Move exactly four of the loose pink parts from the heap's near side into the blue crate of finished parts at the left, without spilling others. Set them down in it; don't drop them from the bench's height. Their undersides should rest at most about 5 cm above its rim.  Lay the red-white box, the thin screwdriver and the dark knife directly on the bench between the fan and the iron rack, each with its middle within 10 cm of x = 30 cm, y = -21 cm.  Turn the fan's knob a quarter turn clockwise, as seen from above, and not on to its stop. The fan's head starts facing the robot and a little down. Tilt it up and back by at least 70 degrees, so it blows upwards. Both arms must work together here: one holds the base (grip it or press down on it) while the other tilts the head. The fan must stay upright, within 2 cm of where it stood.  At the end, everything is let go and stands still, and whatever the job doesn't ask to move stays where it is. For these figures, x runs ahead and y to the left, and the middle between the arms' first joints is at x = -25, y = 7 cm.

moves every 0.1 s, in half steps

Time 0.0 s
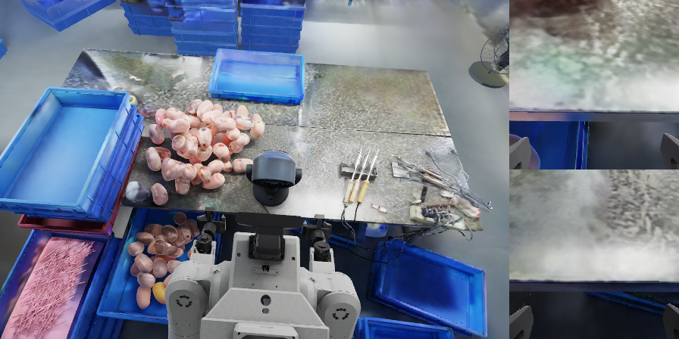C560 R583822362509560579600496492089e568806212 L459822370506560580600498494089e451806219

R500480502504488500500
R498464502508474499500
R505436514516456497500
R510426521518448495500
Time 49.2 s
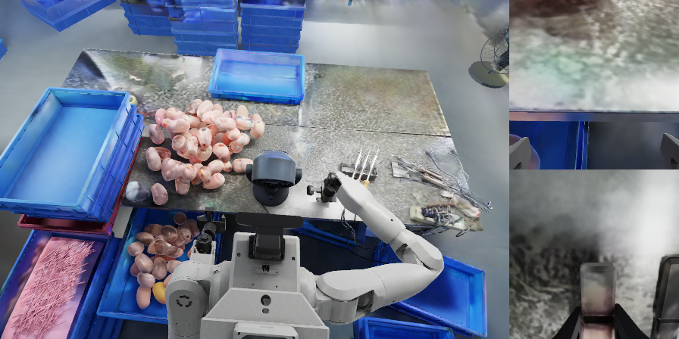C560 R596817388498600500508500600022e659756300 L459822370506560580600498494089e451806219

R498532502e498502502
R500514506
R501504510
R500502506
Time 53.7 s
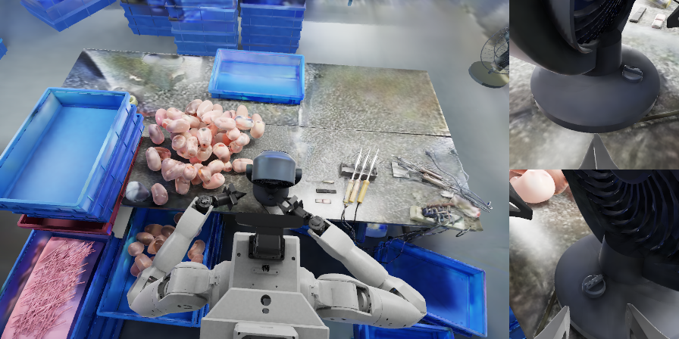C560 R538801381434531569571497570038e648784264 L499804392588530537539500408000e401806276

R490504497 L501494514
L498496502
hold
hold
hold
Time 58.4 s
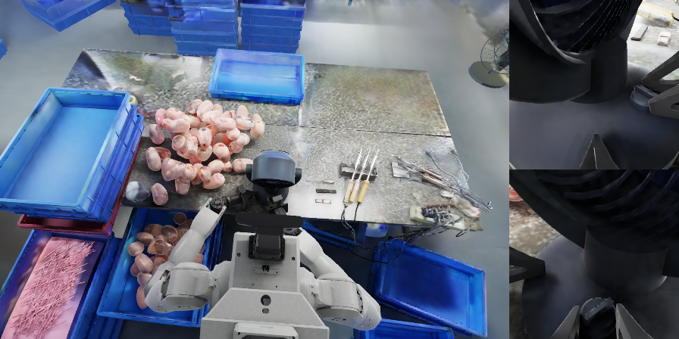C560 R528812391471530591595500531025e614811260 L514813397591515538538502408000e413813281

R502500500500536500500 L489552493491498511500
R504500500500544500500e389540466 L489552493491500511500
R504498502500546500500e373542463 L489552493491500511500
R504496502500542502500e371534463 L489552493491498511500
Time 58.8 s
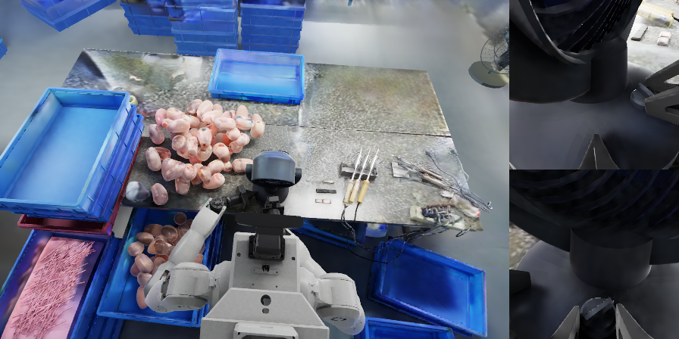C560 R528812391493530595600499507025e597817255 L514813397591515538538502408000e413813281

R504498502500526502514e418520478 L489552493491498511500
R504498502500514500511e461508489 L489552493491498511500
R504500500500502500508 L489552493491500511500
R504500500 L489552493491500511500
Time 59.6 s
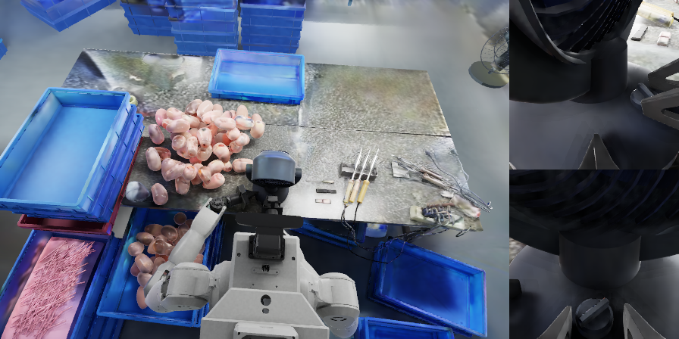C560 R529811391501531595600500499035e590819253 L514813397591515538538502408000e413813281

R502472496500474500500e536490499 L489552493491498511500
R500478498500460500500e577480507 L489552493491498511500
R514488495500470496500 L489552493491500511500
R510498497500468496500 L489552493491500513500
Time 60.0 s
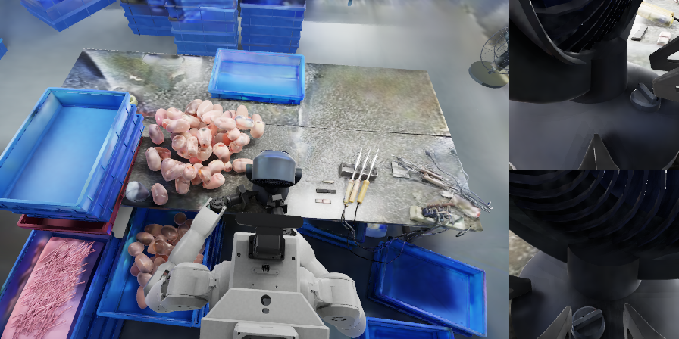C560 R529807391481531593598500521035e601815254 L514813397591515538538502408000e413813281

R500496500500466500500 L489552493491498511500
R506492502502460498500 L489552493491498511500
R514492505504466498500 L489552493491500511500
R508496505504454498500 L489552493491500513500
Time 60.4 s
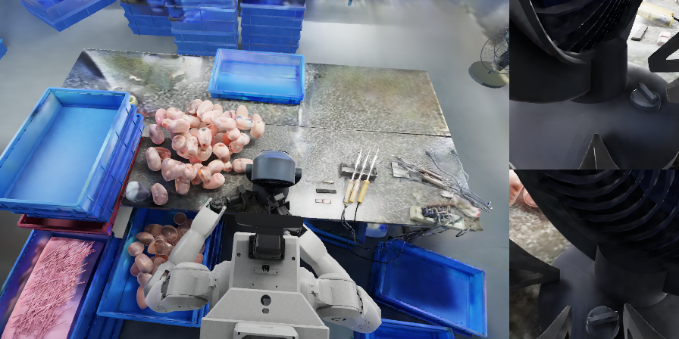C560 R528806390455530584588500547035e617809260 L514813397591515538538502408000e413813281

R507502508502448496500 L489552493491498511500
R511504507502460494500 L489552493491498511500
R517506515504478494500 L489552493491500511500
R503514508504484498500e515488517 L489552493491500511500
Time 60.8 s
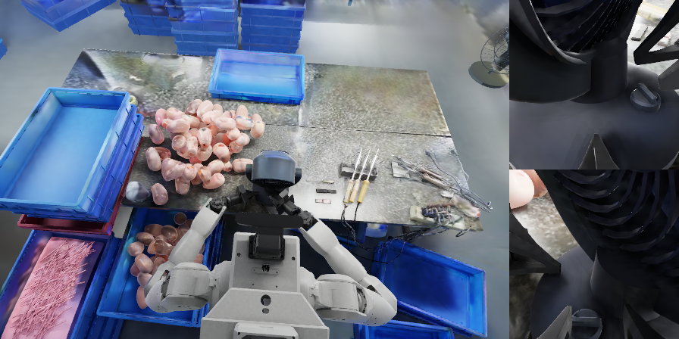C560 R530807392437530572574497567035e630801267 L514813397591515538538502408000e413813281

R492524499502488500500e500500504 L489552493491498511500
R500530500 L489552493493498513500
R498518498500500500495 L489552493493500513500
R498510498498500500495 L489552493491500511500
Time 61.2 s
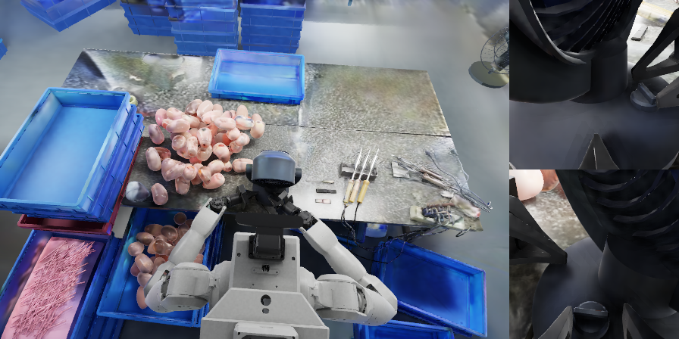C560 R529810392434530569572496570032e630801268 L514813397591515538538502408000e413813281

R498504498498500500492 L489552493491498511500
R500502500500502500492 L489552493491498511500
R500502500500502500492 L489552493491500511500
R500504500500502500492 L489552493491500511500
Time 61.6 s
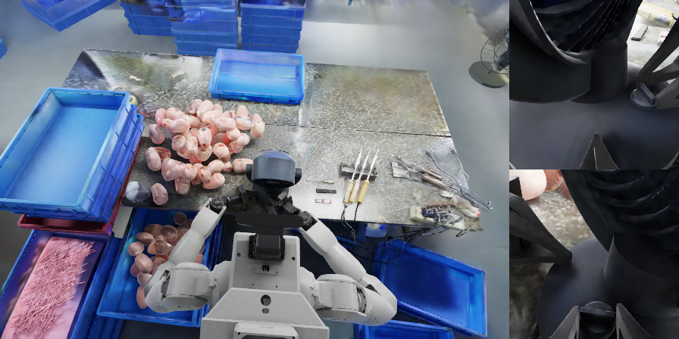C560 R528811391434530569572497570025e629801267 L514813397591515538538502408000e413813281

R500504500500500500495 L489552493491498511500
R500502502500500500495 L489552493491498511500
R502502502498514502506 L489552493491500511500
R502502502496526504500 L489552493491500511500
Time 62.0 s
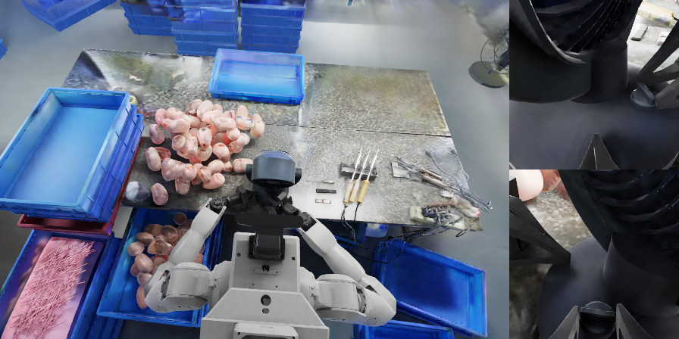C560 R528811391438529572575497566025e627803266 L514813397591515538538502408000e413813281

R500504500496542502500 L489552493491498511500
R500504500498548502500 L489552493491498513500
R500502500498554500500 L489552493491500513500
R500502500498550500500 L489552493491500511500
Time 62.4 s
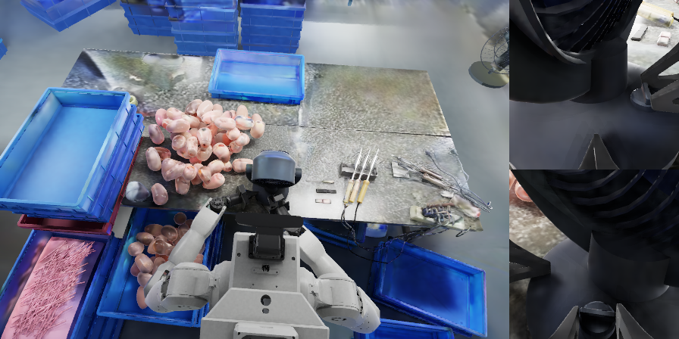C560 R528811391464530588592499538025e612811258 L514813397591515538538502408000e413813281

R502502500498536500500 L489552493493498511500
R502502502500536502500 L489552493493498511500
R502504502500544500500e398530471 L489552493491500513500
R504502502500546500500e378530471 L489552493491500513500
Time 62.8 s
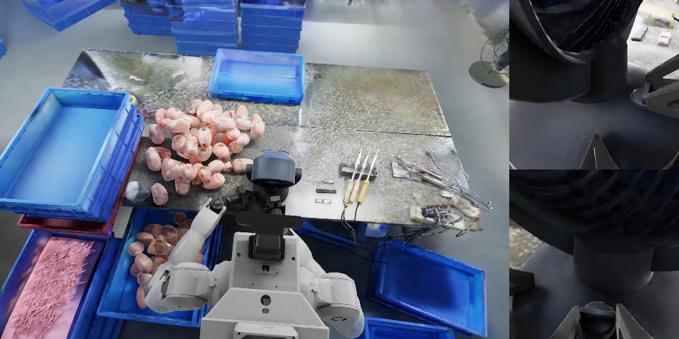C560 R528811391488529595599500512025e595817252 L514813397591515538538502408000e413813281

R502502502498540500500e382524474 L490552495491500513500
R502502502498524500514 L489552493491500511500
R502502502498508502511 L489552493491498511500
R504502502500500500507 L489552493491498511500
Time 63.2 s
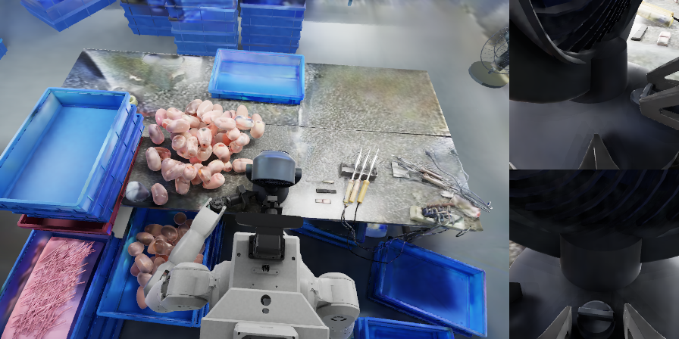C560 R529811392503530595600500497035e582820250 L514813397591515538538502408000e413813281

R504498502 L490552495491498511500
L489552493491500511500
L489552493491500511500
R499476492500488500500 L489552493491498511500
R501458482500478500500 L489552493491498511500
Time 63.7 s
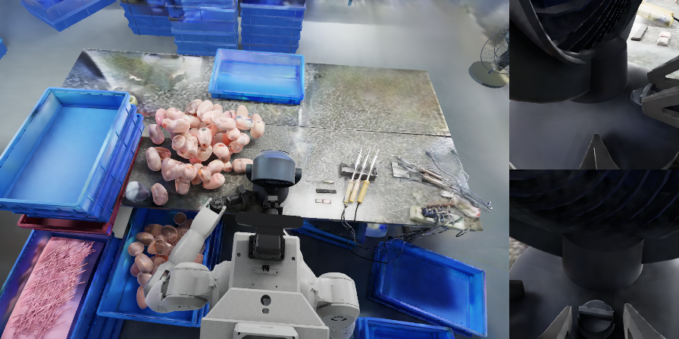C560 R528809391498531595600500503035e585819249 L514813397591515538538502408000e413813281

R514452467502470500500 L489552493491500513500
R518472475502480498500 L489552493491500511500
R520484465500476498500 L490552495491498511500
R510490471498482500500 L489552493491498513500
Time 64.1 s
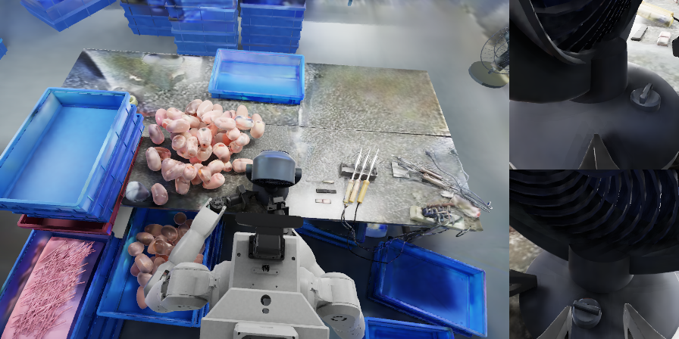C560 R531803386482530594598499519035e599815248 L514813397591515538538502408000e413813281

R510484465500478500500 L489552493491498513500
R516482467500478500500 L489552493491500511500
R510490477500484500500 L489552493491500511500
R507494491 L490552495491498511500
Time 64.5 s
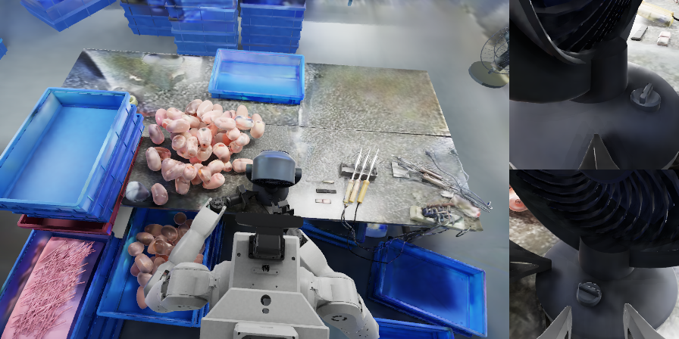C560 R534801381472530591595498530035e610810246 L514813397591515538538502408000e413813281

L489552493491498511500
R494498498 L489552493491500511500
R496498498 L489552493491500511500
R496498498 L489552493491498511500
L489552493493498511500
L490552495493500511500
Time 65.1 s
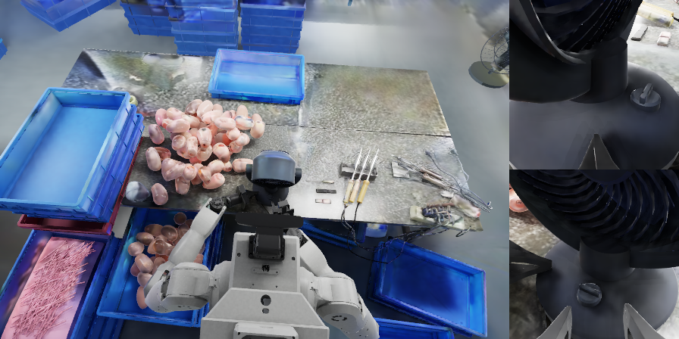C560 R534800381472530591595499530035e610810246 L514813397591515538538502408000e413813281

L489552493491500511500
L489552493491498513500
L489552493491498513500
R494474500504498502486 L489552493491500513500
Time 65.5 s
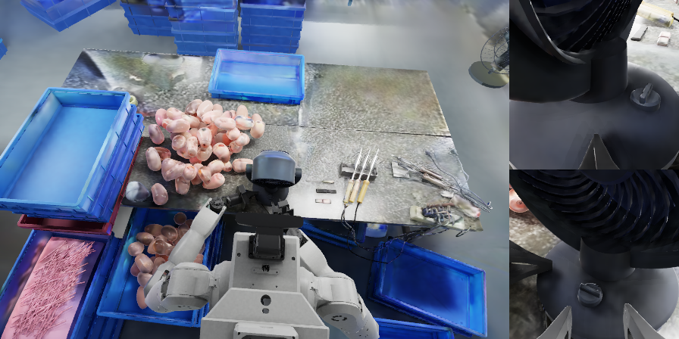C560 R533800381471530591595499530032e610810246 L514813397591515538538502408000e413813281

R488448501510496503486 L489552493491500511500
R482408505518492505478 L490552495491498511500
R481386511523490506486 L490550495491498513500
R485372521525490506486 L489552493491500513500
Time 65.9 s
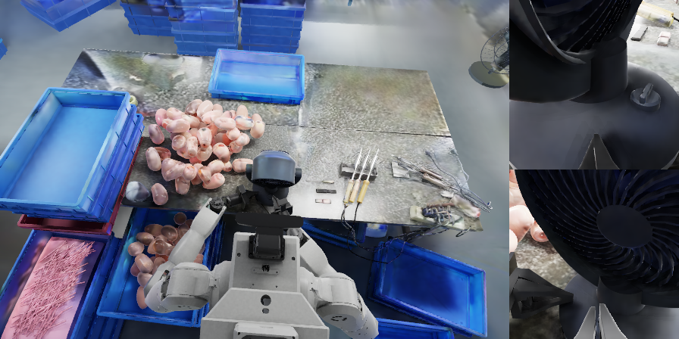C560 R529785380464519591593500536001e610811250 L514813397591515538538502408000e413813281

R490374523523490506500 L489552493491500511500
R498396526516494505500e482516553 L490552495491498511500
R502416526510498503500e476516550 L489552493491498511500
R502440524504498502500 L490552495491500511500
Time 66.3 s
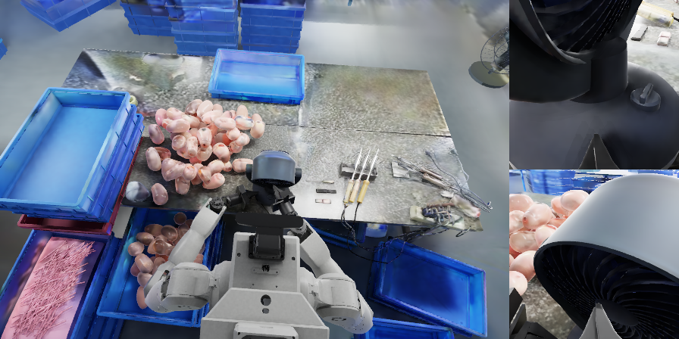C560 R528767385460510591592500540000e608813260 L514813397591515538538502408000e413813281

R504454526500498500500 L489552493491500511500
R506456532496496496500 L489550493491498511500
R507454536492496495500 L490552495491498513500
R505450548489494493500 L489552493491498513500
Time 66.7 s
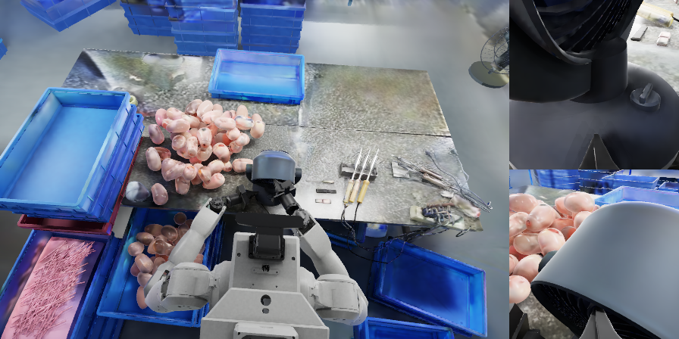C560 R528761390457517588590500544000e606814272 L514813397591515538538502408000e413813281

R508448558489492493500e517482621 L489552493491500513500
R513452569491492493500e533468626 L489552493493500511500
R517460573491492489500e555450628 L490552495493498511500
R520472581489494487500e573430627 L490550495491498511500
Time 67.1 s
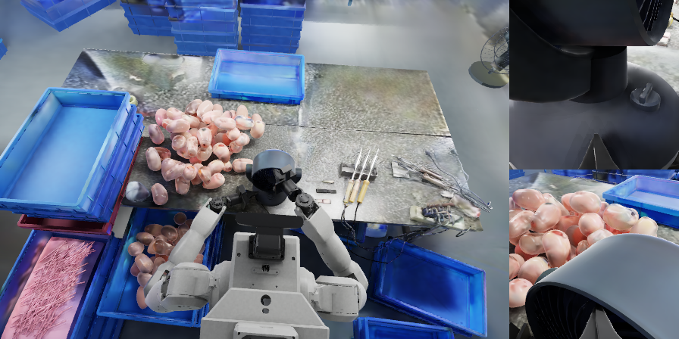C560 R527754399450525583586503551000e609810291 L514813397591515538538502407000e413813281

R522482585487494485500e587414622 L489552493491498513500
R525494590485494483500e588404614 L489552493491498513500
R527506596483492481500e584400606 L489552493491500511500
R529518594483494481500e573406591 L489552493491500511500
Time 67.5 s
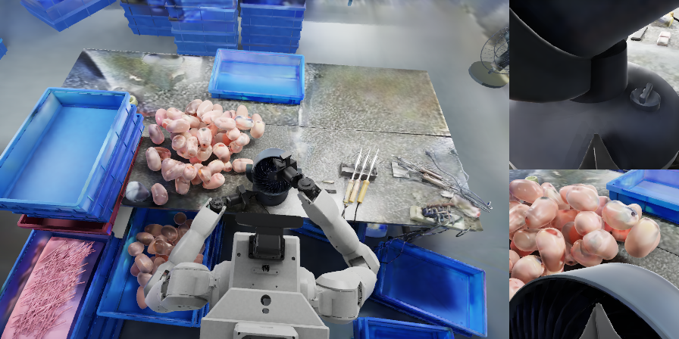C560 R528753410447533578583502555000e620799307 L514813397591515538538502408000e413813281

R528528588483494481500e564410576 L489552493491498511500
R527520562489498487500e544438549 L490550495491498511500
R525510538495500490500e526464524 L490552495491498513500
R519504519500504494500 L489552493491500513500
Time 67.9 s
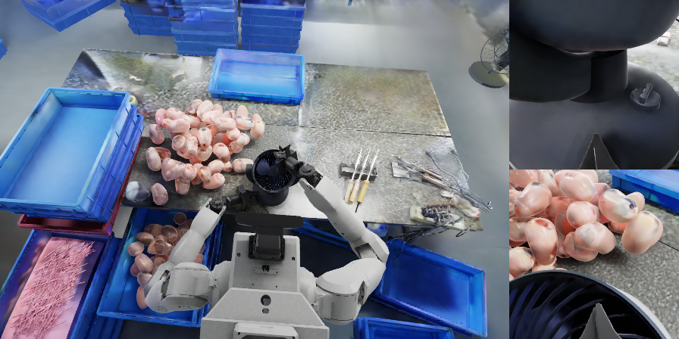C560 R529755419446541573581501559000e627789316 L514813397591515538538502408000e413813281

R515504509502504496500 L489552493491500511500
R515504509502504496500 L490552495491498511500
R515504507502504496500 L490550495493498511500
R513504507 L489550493493498513500
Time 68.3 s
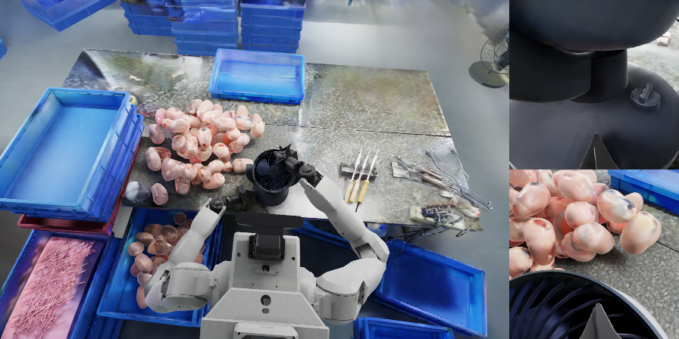C560 R530755419446541574581500559000e627789316 L514813397591515538538502408000e413813281

R510504505 L489552493491500513500
R508504505 L489552493491500511500
R508504503 L489552493491498511500
R506504502 L489552493491498511500
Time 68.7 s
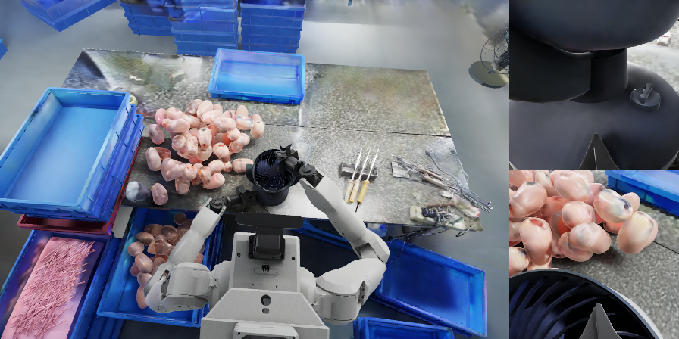C560 R531755420447541575581499558000e627789316 L514813397591515538538502408000e413813281

R504504502 L490552495491498511500
L489552493491500511500
L489552493491500511500
L490550495491498511500
L490552495491498511500
R503482484498500500514 L489552493491498511500
R508462469498500500505 L489552493491500511500
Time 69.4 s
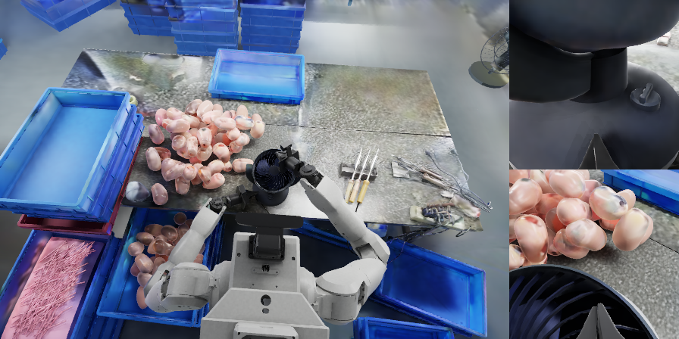C560 R532755419450543575583499556003e629787315 L514813397591515538538502408000e413813281

R526448442500492500514e567446485 L492524495491500511500
R541432425504486504509e598422463 L492498495491498511500
R580440416504482502539e640388418 L481474489493500513500
R606454408504478502533e663352374 L471448488497500508500
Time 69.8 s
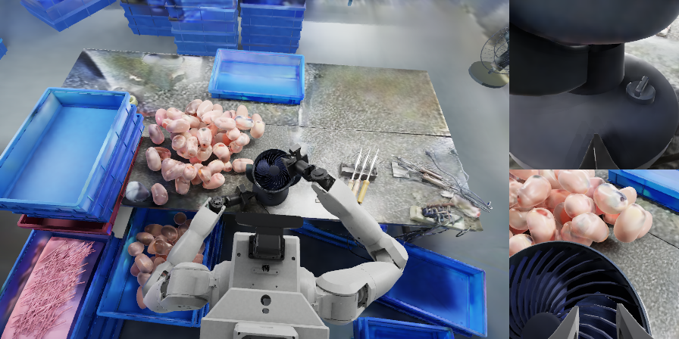C560 R541748410446543573580499560034e642778309 L512812395590523537538499408000e410811281

R617470397502474502540e673316341 L436438479499504508514
R630476384500470502529e677270309 L410440468497506512506
R626478385500468500530e663256308 L404456473496516522507
R605476398500472500518e634278334 L430474479494520523500
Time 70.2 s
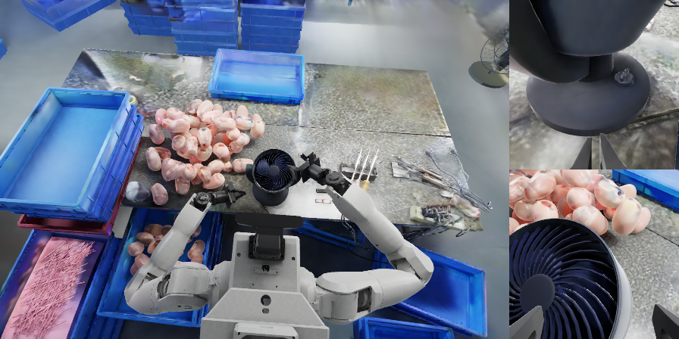C560 R551748404442542570577499564078e655765297 L497801390590533530532500405007e396803280

R595476401500472500509e621266339 L441468486494524525500
R578476410502474500500e598288363 L444462496495520520500
R559478422502476500500e578318386 L444460500500526524511
R541480435502480498500e558350412 L454468507502524524511
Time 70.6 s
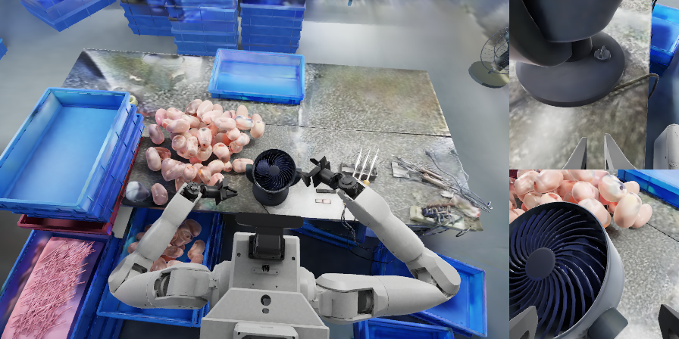C560 R560746397438542566573499568083e665749285 L487795387588546513515500401015e384791290

R526484448500484498500e540384437 L459468509500526524507
R511486461500488500500e525418458 L457468509500524522500
R500490476500492500500e513456479 L459470513502526522512
R491494487500494502500 L459470517504524524512
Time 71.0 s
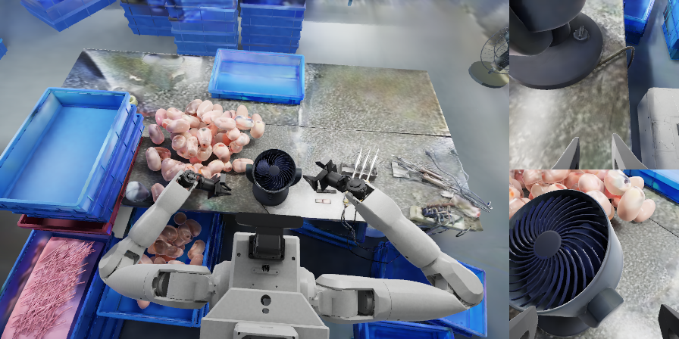C560 R565745393437544564570497571083e670736277 L480790387581559496496499400025e377780301

R483490491500494506500 L461470521506526524508
R483490491502496506500 L461466519508528524500
R483490491502496504500 L448460530510538531511
R485492493500496504500 L438454536515550539511
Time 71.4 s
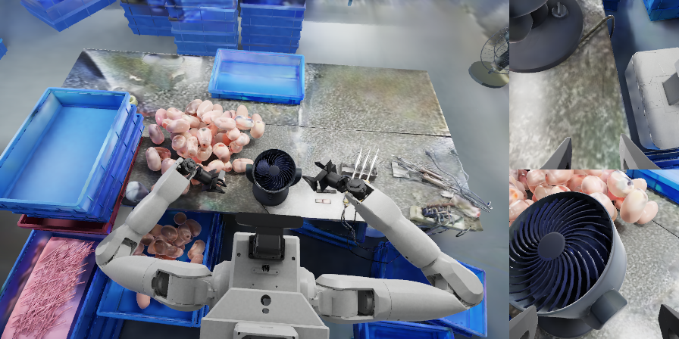C560 R564745392436543563569498572083e670736277 L474787388569571483476499403035e375772312

R490492495 L427450549521560547518e506422608
R494494496 L418446560526570552513e510410618
R496498498 L405444575534580560518e501374622
L392440590543590565512e493334625
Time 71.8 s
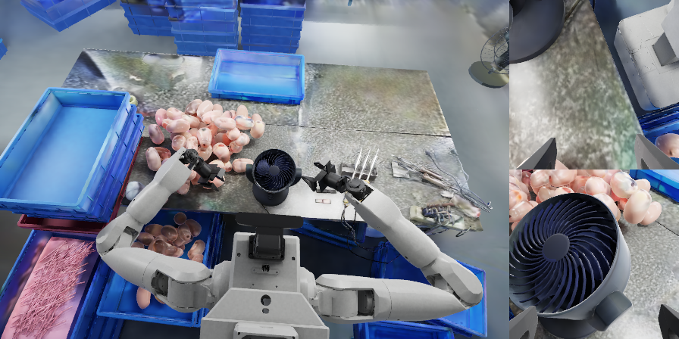C560 R563745392435543562569499573083e670737277 L469784392555580475457502410056e376766322

L379440609553600570517e491314623
L367438628562612578512e490302617
L356436645572618579516e492306607
L345434661580624580511e491312595
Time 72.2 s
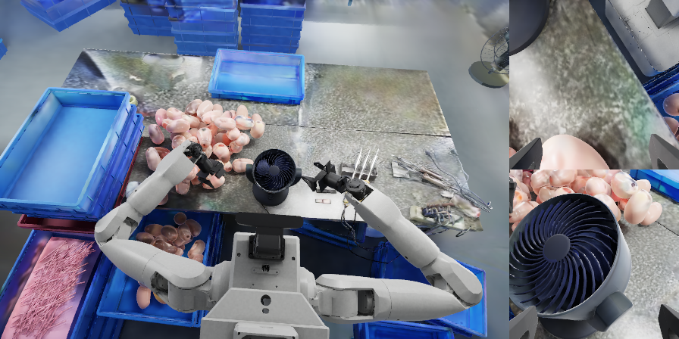C560 R563745392435543562569499573083e670737278 L466783397541588475440506420075e375757329

L345434661582622578511e488318579
L347434659580616574506e485326565
L358436645571604567500e486344553
L371438628560590560500e487362543
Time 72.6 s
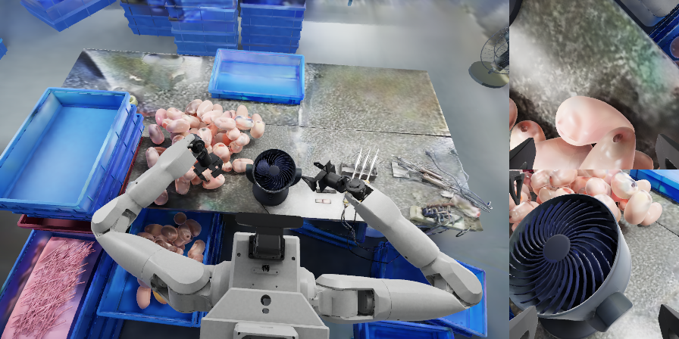C560 R563745392435543562568499573083e670737278 L460782404524596484422509438082e375748334

L386440610552576552500e488382533
L400444593541562545500e490402525
L419450576533548536500e491420519
L438456559524534526500e493440513
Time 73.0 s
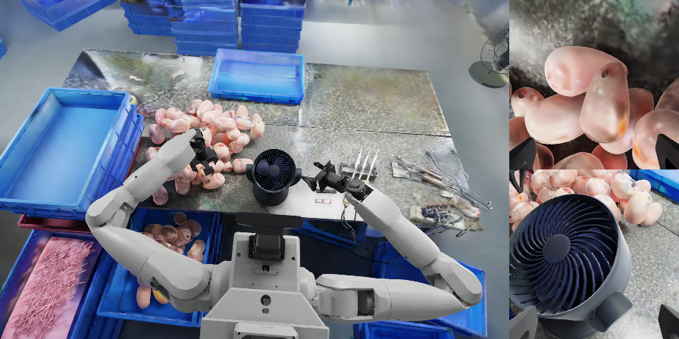C560 R563745392435543562568499573083e670737278 L450779413506600495409504460082e374739337

L457464539515520517500e494460506
L477474522509506507500
L495486508
hold
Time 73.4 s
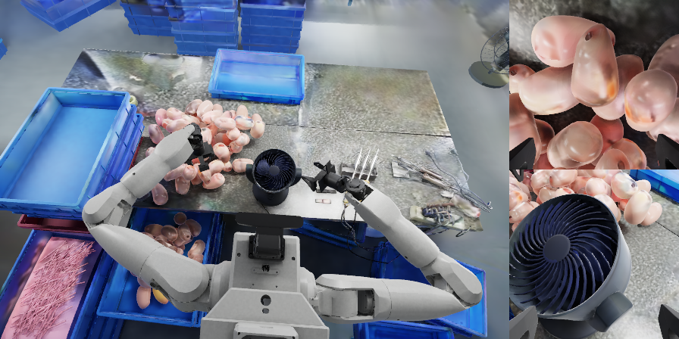C560 R563745392435543562568499573083e670737278 L446774417501600501406501465082e373735338

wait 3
L500528500500500500496
L500556496
L501598492498498500492
L499622488498498502495e497522490
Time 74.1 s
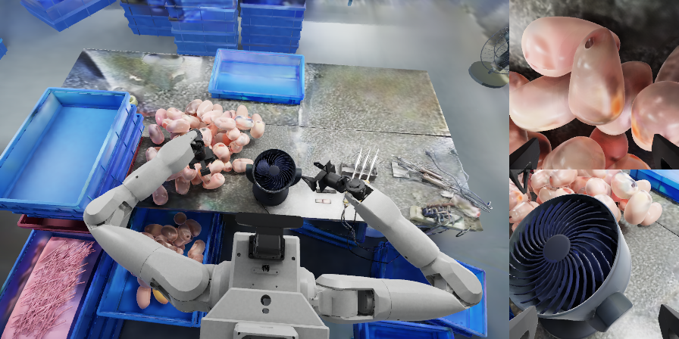C560 R563745392434543562568499573083e670737278 L447787417501600501406502465076e373737337

L499608490e500516494
L498578496
L499544508
L501538508
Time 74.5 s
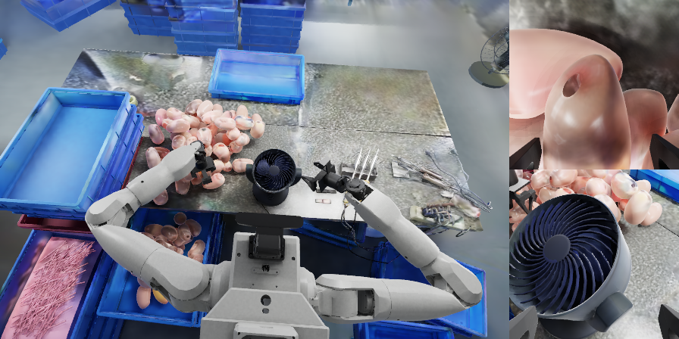C560 R563745392434543562568499573083e670737278 L446802416500600501407500464074e373741336

L504526500500500498460
L500516498498500500460
L496504498498500502460
L496502500500500502460
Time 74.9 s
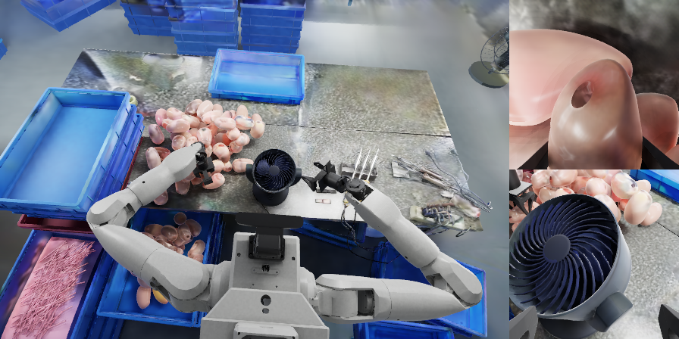C560 R563745392434543562568499573083e670737278 L447804417501600501407502464053e374741336

L496502500500500502460
L496502498498500502460
hold
L496502500
